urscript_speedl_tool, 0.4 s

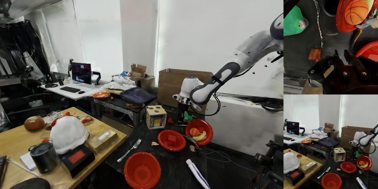R 288 480 665, -8 100 2, -22 0 -97, 26. Camera 565, 0 36 93, 100 -1 0

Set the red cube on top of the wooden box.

speedl(in_tool([-0.035, 0.114, -0.003, 0.01, -0.09, 0.13]), a=5)
rq_move(128)
